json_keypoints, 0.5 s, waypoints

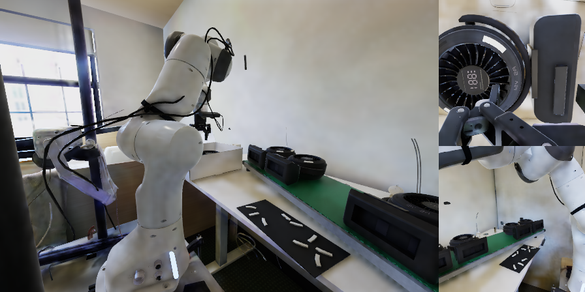R 354 559 198, -3 -3 -100, -98 -21 3, 86. Camera -75 -438 381, 48 85 -20, 87 -49 1
{"arm": {"points": [356.9, 562.1, 317.8, 405.3, 569.9, 196.2, 302.1, 547.8, 199.6]}}

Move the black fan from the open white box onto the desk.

{"arm": {"points": [300.1, 563.6, 296.2, 350.9, 577.5, 176.0, 248.7, 549.8, 176.3]}}
